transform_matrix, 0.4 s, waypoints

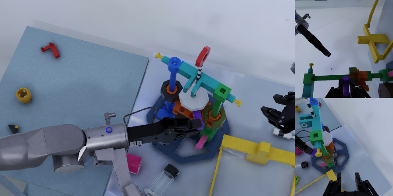R 506 -158 212, 35 62 -71, 87 -49 0, 29. L 448 -26 149, 45 -89 -1, 0 1 -100, 13. Camera 104 -29 1031, 39 12 -91, 29 -96 0
right matrix: 0.351 0.870 0.346 0.506 0.612 -0.493 0.618 -0.158 0.709 -0.005 -0.706 0.212; gripper: 0.029
left matrix: -0.893 -0.002 0.450 0.448 -0.450 0.008 -0.893 -0.026 -0.002 -1.000 -0.008 0.149; gripper: 0.013

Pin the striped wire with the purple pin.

right matrix: 0.351 0.870 0.346 0.506 0.613 -0.493 0.618 -0.159 0.708 -0.005 -0.706 0.212
left matrix: -0.892 0.001 0.452 0.457 -0.452 0.007 -0.892 -0.021 -0.004 -1.000 -0.005 0.150; gripper: 0.000
